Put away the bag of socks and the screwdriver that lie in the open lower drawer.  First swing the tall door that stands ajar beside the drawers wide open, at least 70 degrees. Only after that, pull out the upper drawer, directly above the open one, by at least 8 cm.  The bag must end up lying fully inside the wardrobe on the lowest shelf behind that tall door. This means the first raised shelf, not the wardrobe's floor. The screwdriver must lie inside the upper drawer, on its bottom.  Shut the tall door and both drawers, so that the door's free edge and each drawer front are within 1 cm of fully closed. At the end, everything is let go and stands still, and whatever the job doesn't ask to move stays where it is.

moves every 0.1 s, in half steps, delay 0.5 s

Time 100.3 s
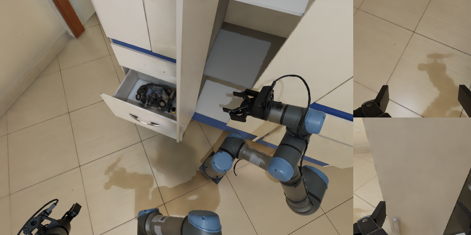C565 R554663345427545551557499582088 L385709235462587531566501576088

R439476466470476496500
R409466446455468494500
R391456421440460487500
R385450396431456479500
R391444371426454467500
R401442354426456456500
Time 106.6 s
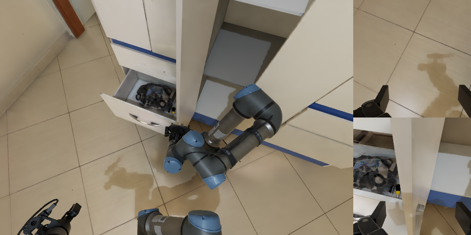C565 R507725343513559580599500485088 L385709235462587531566501576088

R506500501500500500484
R507500500500500500493
R504500498500500500486
R505500499500500500493
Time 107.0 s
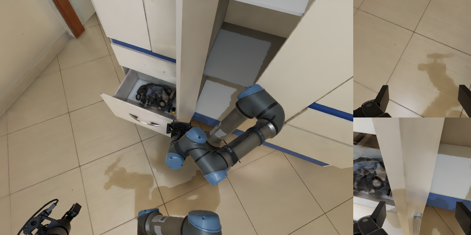C565 R510725347513559580599500485087 L385709235462587531566501576088

R504500498500500500485
R507500497500502500492
R505500496500502500485
R507500497500500500493
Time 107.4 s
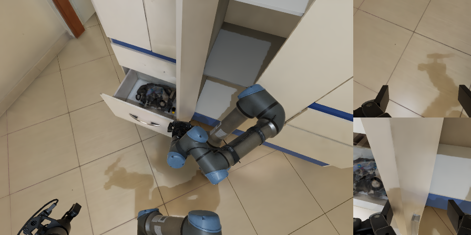C565 R511725348512559580599500485071 L385709235462587531566501576088

R504500498500500500486
R505500499500500500493
R505500499500500500486
R505500499500500500493
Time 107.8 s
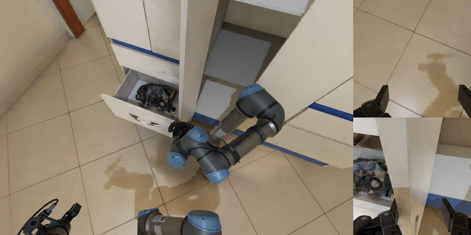C565 R512725347513559580599500484056 L385709235462587531566501576088

R505500499500500500485
R507500497500500500492
R501500494500500500493
R499502490
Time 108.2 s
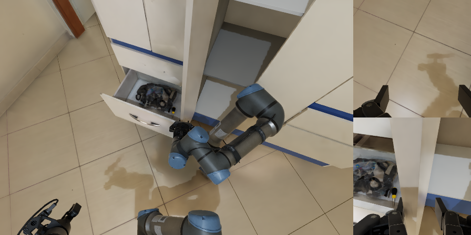C565 R512725347513559580599500484041 L385709235462587531566501576088

R495502485
R493500480
R492498479
R493498480
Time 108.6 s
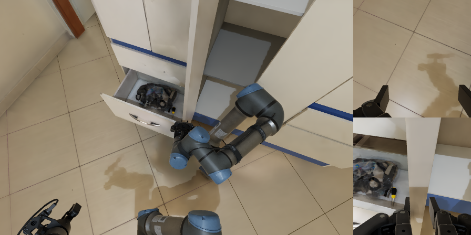C565 R513725346512559580599500485026 L385709235462587531566501576088

R492500481
R495500485
R496500488
R496498488
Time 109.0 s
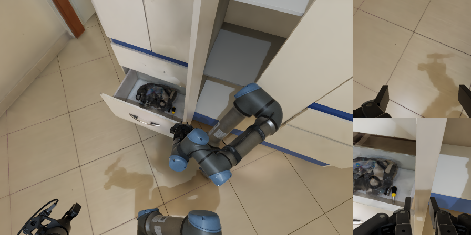C565 R512725344513559580599500484026 L385709235462587531566501576088

R496498488
R496498488
R497500489
R496500491
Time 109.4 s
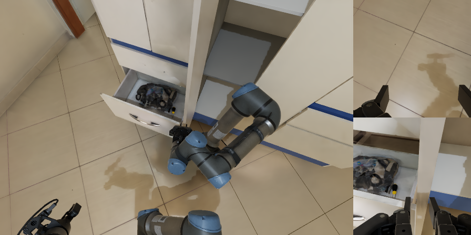C565 R511725341513559580599500484026 L385709235462587531566501576088

R496500491
R496500491
R496500491
R497500493
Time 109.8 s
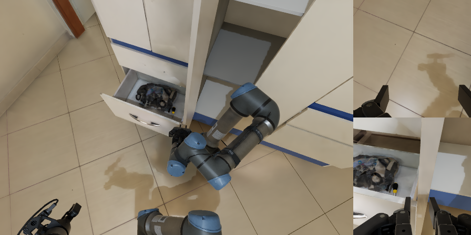C565 R511725339513559580599500484026 L385709235462587531566501576088

R497498493
R497498493
R498498492
R499500495
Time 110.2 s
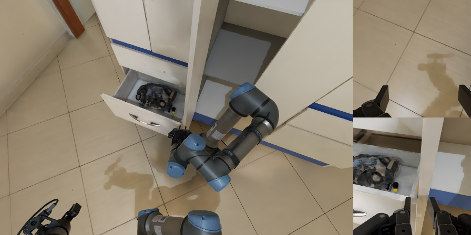C565 R510725338513559580599500484026 L385709235462587531566501576088

R500500493
R497500493
R498500492
R497500493
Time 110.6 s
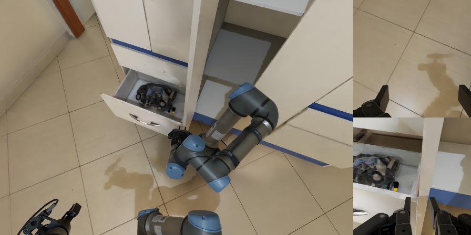C565 R510725337513559580599500484026 L385709235462587531566501576088

R499500495
R498498496
hold
hold
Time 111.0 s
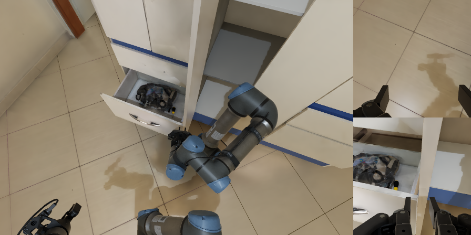C565 R509725336513559580599500484026 L385709235462587531566501576088

hold
hold
R489500498496500500500
R461498500487502502500
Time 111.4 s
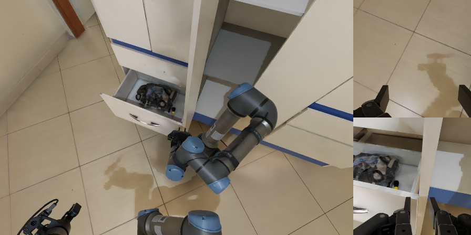C565 R509725335513559580599500484026 L385709235462587531566501576088

R422492509479504504500
R388484528476506509500
R376474552477506512500
R388470566483504513500
R424476557490502508500
R465488531
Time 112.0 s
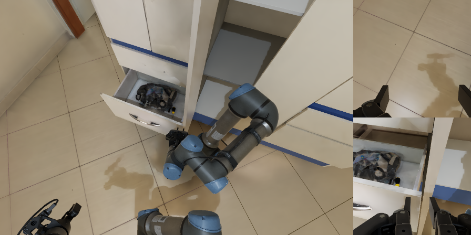C565 R503725335513564576599500483026 L385709235462587531566501576088

R490496508
hold
hold
hold
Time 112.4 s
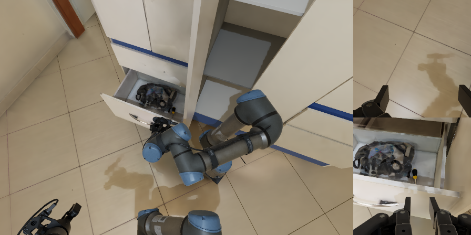C565 R483720345510573567598505480026 L385709235462587531566501576088

hold
R501502503498502499500
R498508511492504490500
R497518524484506481500
R493526535473508472500
R490536548465510469500
R485542561456512469500
R482550573452510471500
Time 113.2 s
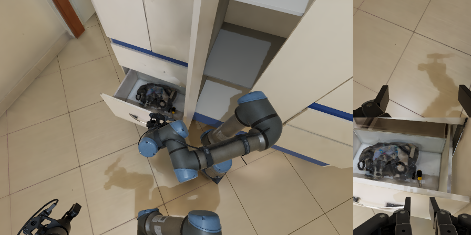C565 R482720347512574566598503479026 L385709235462587531566501576088

R479552581450508479500
R481554582452506487500
R483548579457506493500
R489540566467504497500
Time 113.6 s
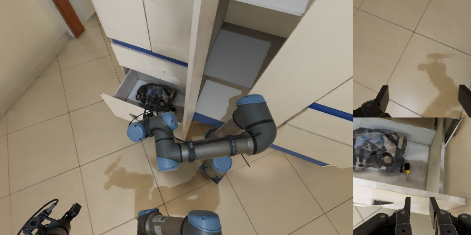C565 R481726354529582549595481475026 L385709235462587531566501576088

R494526545479502499500
R499512521490500501500
R499504506
hold
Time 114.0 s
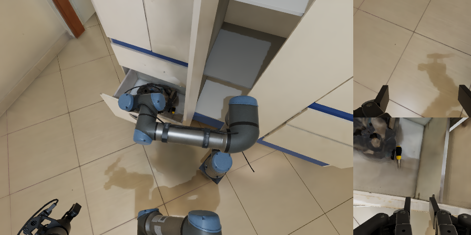C565 R477735369540589521591464480026 L385709235462587531566501576088

hold
hold
hold
R498512499500500500483
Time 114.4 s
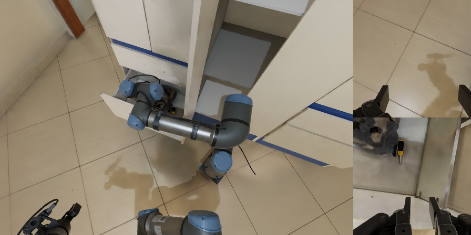C565 R477738374540591513591462482026 L385709235462587531566501576088

R499524497500500500483
R500534496500500500485
R500532496
R499530495500500500492
R499530495500500500492
R498532492498500499492
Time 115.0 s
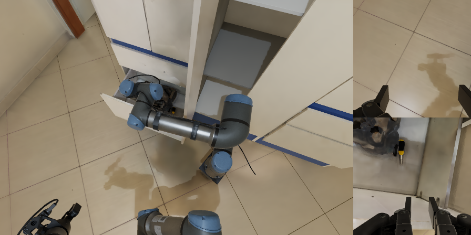C565 R476739375540591513591462482010 L385709235462587531566501576088

R497524489
R495516485
R493508484
R494504483
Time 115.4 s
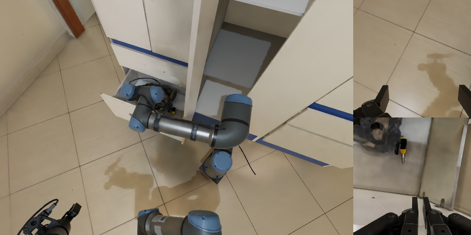C565 R476745374540591513591463482001 L385709235462587531566501576088

R494502483
R496502484
R496500484
R498500485
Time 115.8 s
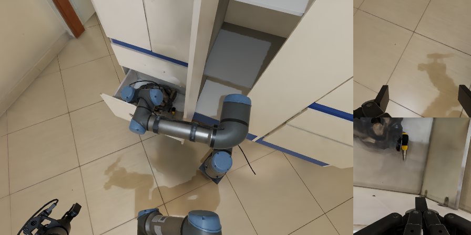C565 R475748372540591512591462483001 L385709235462587531566501576088

R497500486
R497500489
R500500493
R500500496
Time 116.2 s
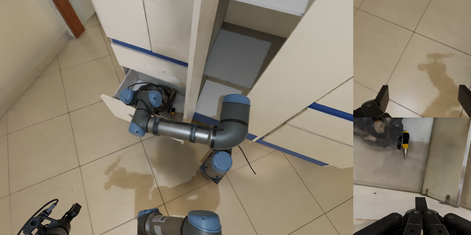C565 R474748369540591512591462483001 L385709235462587531566501576088

R503500502
R505500508
R507500511
R506500513
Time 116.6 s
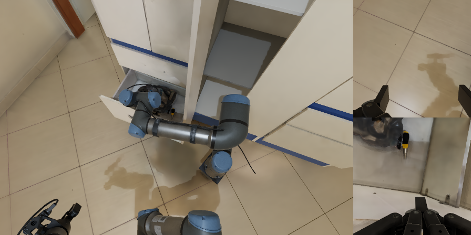C565 R473748368540591512591462483001 L385709235462587531566501576088

R505500510
R504500509
R504500509
R504502509
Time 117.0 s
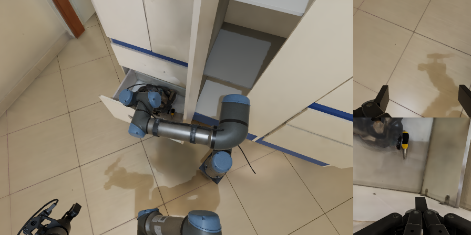C565 R474748369540591512591462483001 L385709235462587531566501576088

R504502509
R503502507
R503502507
R503502507
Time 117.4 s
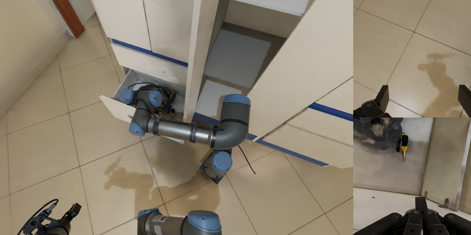C565 R475748370540591512591462483001 L385709235462587531566501576088

R503502507
R503502507
R503502507
R503502507
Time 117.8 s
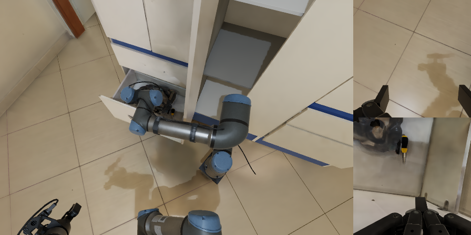C565 R475748371540591512591462483001 L385709235462587531566501576088

R504502505
R502502504
R504502505
R503500507
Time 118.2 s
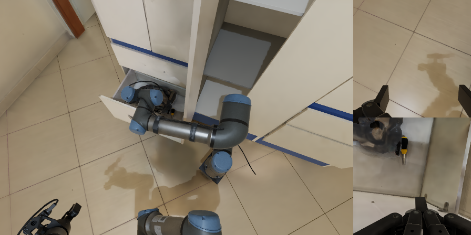C565 R475749373540591512591462483001 L385709235462587531566501576088

R503500507
hold
hold
hold
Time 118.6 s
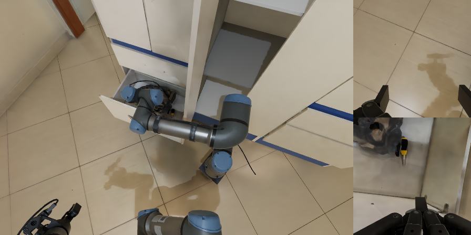C565 R476749373540591512591462483001 L385709235462587531566501576088

hold
R499518509
R500564531
R507622558497500501500
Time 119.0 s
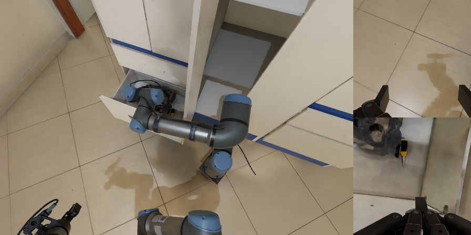C565 R476749374540591512591462483001 L385709235462587531566501576088

R522664576
R537674578496500500500
R545656564
R537606543
R521550520
R507512504
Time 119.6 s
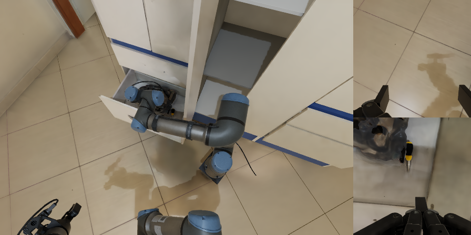C565 R477766383540591511591462483001 L385709235462587531566501576088

hold
hold
hold
hold
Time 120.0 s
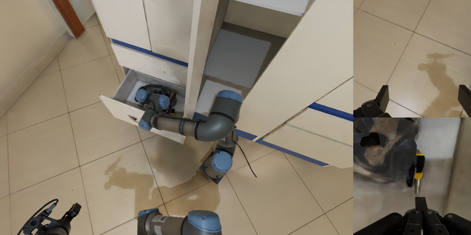C565 R483787392540591510591462484001 L385709235462587531566501576088

R502512497499500502500
R501524494
R501532491497500501500
R501526491
R500528493
R499530495497500501500
R499536495
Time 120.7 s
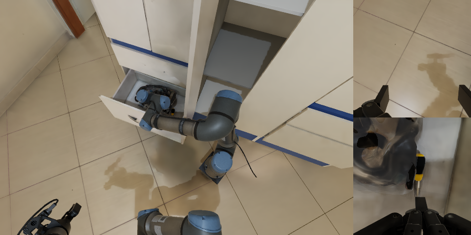C565 R484789391539591510591462484001 L385709235462587531566501576088

R499526495
R501528498
R498528499
R500530500
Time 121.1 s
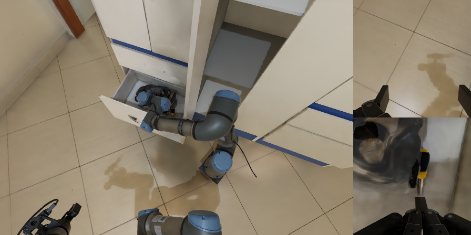C565 R484794390540591509591462484001 L385709235462587531566501576088

R502526504
R505526508
R508520514503500499500
R509512517
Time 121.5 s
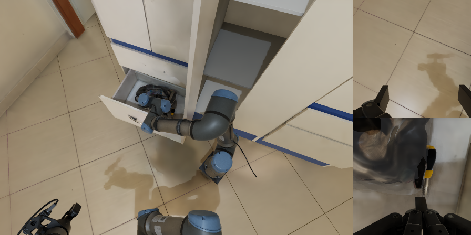C565 R483799389539592508591462484001 L385709235462587531566501576088

R508506519505500499500
R506504517505500499500
R503502514505500499500
R505502508504500498500
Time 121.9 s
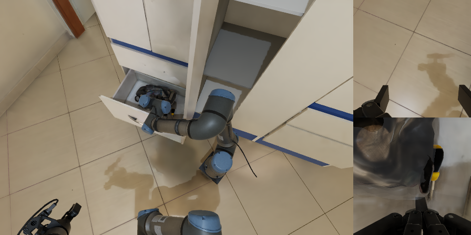C565 R484803391539592509591462484001 L385709235462587531566501576088

R504490505503502495500
R506478506503502490500
R503468507503504490500
R502466508503504490500
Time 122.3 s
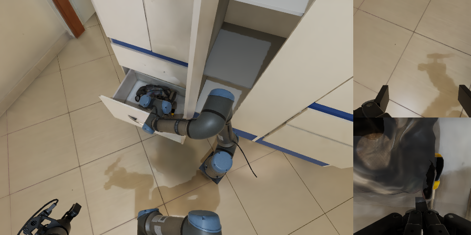C565 R485804394540591512591462483001 L385709235462587531566501576088

R502466508503504490500
R502464508504502489500
R499476509503502490514
R495486509503502490509
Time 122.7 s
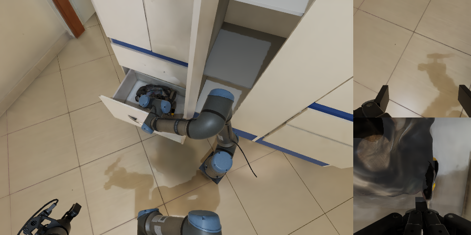C565 R486801394544589513589458481001 L385709235462587531566501576088

R491494511502502492517
R492494509502502492505
R491494511502502492518
R492496509502502492510
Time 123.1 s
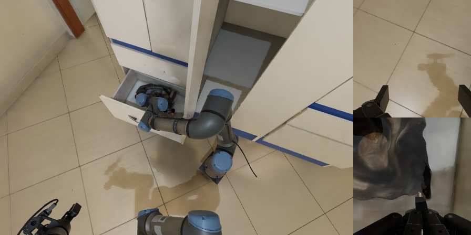C565 R486795395550586514586453479002 L385709235462587531566501576088

R492496509504502493517
R495498509504502493509
R494496510504502493517
R494498510502502492510
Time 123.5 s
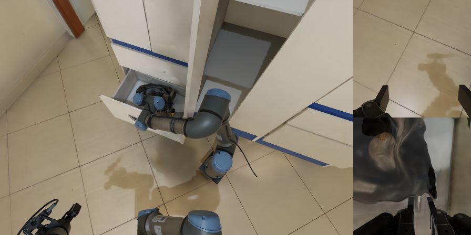C565 R485794397554583514583450477020 L385709235462587531566501576088

R496492514511512497509
R500490516521520501500
R500486519526526504500
R500484519526526504500
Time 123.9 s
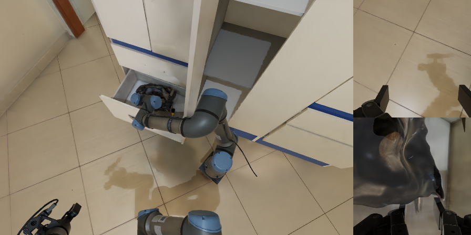C565 R484793398558580515581446475037 L385709235462587531566501576088

R500486512525524505500
R500490507525524505500
R498494503525522505500
R495494504525524505500
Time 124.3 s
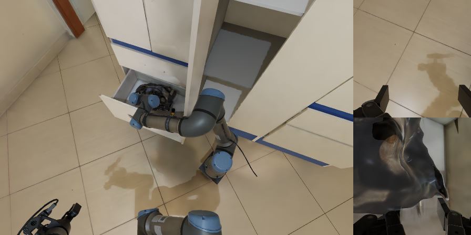C565 R484792401560578517577449462047 L385709235462587531566501576088

R498496503516514505500
R499496502506506501500
hold
hold
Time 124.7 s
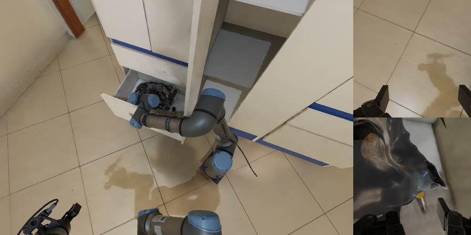C565 R483790402560577519571458444047 L385709235462587531566501576088

hold
hold
R504498500502498501508
R510494499502496501508
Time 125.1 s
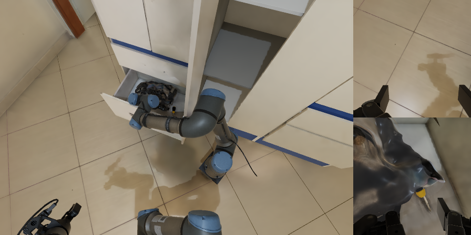C565 R483790402560577521568463437047 L385709235462587531566501576088

R513492498501494503516
R513490498501494503509
R513492498501494503516
R515490498502494501508
R515492498500494500516
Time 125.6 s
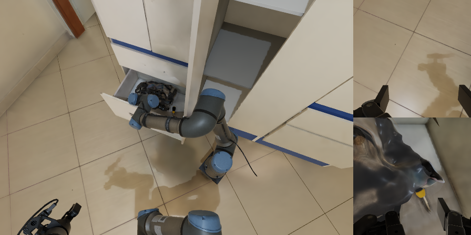C565 R484790402560577522569464437055 L385709235462587531566501576088

R514492499500494500509
R514492499502492501516
R516492500502492501508
R516490505496482500507
